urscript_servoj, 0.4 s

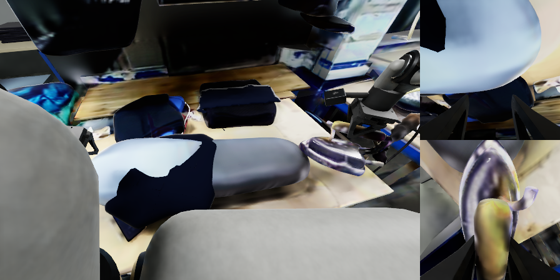R joints -109 72 -106 -102 29 36 -63, 384 -345 254, 0 0 -100, 92 -40 0, 30. L joints -68 101 -73 -113 -95 -46 5, 357 413 214, 34 -4 -94, 9 100 -1, 45. Torso joints 559. Base. Camera 62 58 571, 68 0 -73, -1 -100 -1
servoj([-1.9004, 1.2547, -1.8485, -1.7878, 0.4982, 0.6325, -1.1022]) # right
rq_move(170) # right
servoj([-1.1818, 1.7626, -1.2784, -1.9764, -1.6540, -0.8085, 0.0883]) # left
rq_move(127) # left
set_torso([0.559])
set_base([0.000, 0.000, 0.0000])

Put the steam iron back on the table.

servoj([-1.8225, 1.3075, -1.8380, -1.5672, 0.4290, 0.4512, -1.1630]) # right
rq_move(255) # right
rq_move(129) # left
set_base([0.000, 0.000, -0.0006])
